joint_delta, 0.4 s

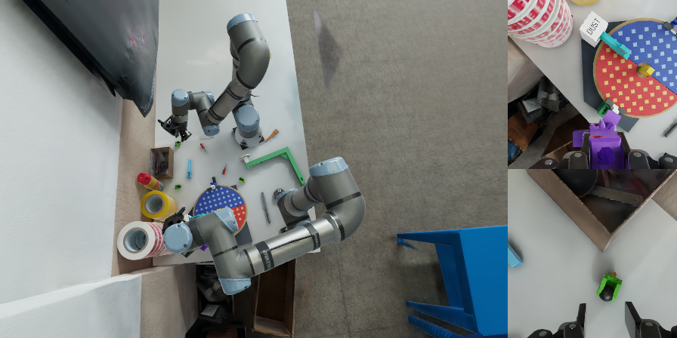R joints -95 -83 -150 -19 100 -31, 352 -423 58, 31 14 -94, 46 -89 2, 39. L joints -93 -79 -91 -101 90 57, 392 148 391, -1 -1 -100, -87 -49 1, 27. Camera 219 244 1429, -11 -24 -96, -91 42 0

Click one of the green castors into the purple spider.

R494489506508502514501 L500500500500500500473
